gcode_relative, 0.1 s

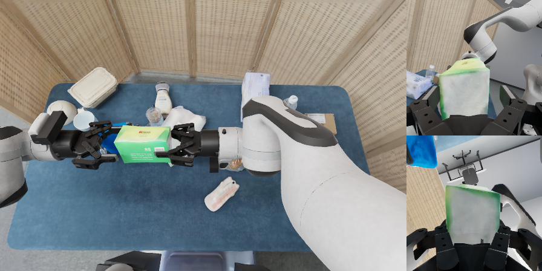R 410 127 309, -11 99 -2, -94 -9 32, 52. L 395 233 326, 12 -99 2, -94 -10 32, 85. Camera 215 -4 869, 38 3 -92, 10 -99 1

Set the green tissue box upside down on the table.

T1 G91 G1 X-0.5 Y2.6 Z0.0 A-1.4 B-0.2 C0.1 S12.0
T2 G91 G1 X-1.1 Y11.1 Z-0.3 A0.1 B0.1 C0.3 S84.7
